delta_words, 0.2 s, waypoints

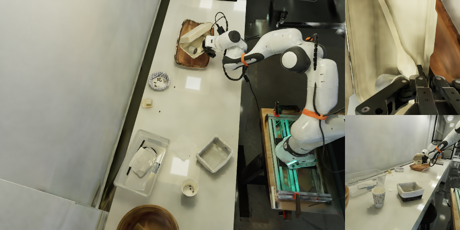R 212 1169 1086, -36 82 45, 56 58 -60, 7. Camera 1303, 0 89 46, 100 0 0

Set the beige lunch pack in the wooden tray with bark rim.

R right 6 down 8 away 56 ccw 12 tipleft 3 open 1
